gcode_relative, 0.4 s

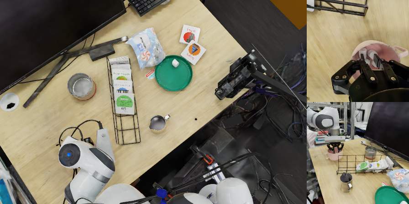R 503 217 66, 0 0 -100, -87 50 0, 33. Camera 327 44 1170, 14 -15 -98, -71 -71 1

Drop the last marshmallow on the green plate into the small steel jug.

G91 G1 X2.6 Y-23.0 Z69.9 A0.1 B0.2 C-1.8 S32.9
